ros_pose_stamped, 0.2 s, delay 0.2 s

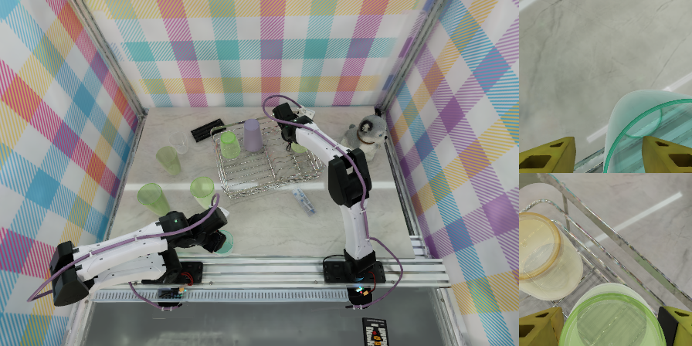R 504 -159 124, 58 -35 -74, -50 -87 3, 57. L 105 162 87, 25 -19 -95, -53 -84 2, 39. Camera -161 -1 960, 50 1 -86, 0 -100 -1
right_pose: {position: {x: 0.5037, y: -0.1594, z: 0.1240}, orientation: {x: 0.902, y: -0.236, z: 0.347, w: 0.105}}
right_gripper: {position: 0.0570}
left_pose: {position: {x: 0.1045, y: 0.1623, z: 0.0871}, orientation: {x: 0.949, y: -0.273, z: 0.150, w: 0.055}}
left_gripper: {position: 0.0390}

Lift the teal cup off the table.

right_pose: {position: {x: 0.4976, y: -0.1520, z: 0.1006}, orientation: {x: 0.911, y: -0.236, z: 0.325, w: 0.092}}
right_gripper: {position: 0.0702}
left_pose: {position: {x: 0.1074, y: 0.1550, z: 0.0867}, orientation: {x: 0.944, y: -0.281, z: 0.158, w: 0.066}}
left_gripper: {position: 0.0000}
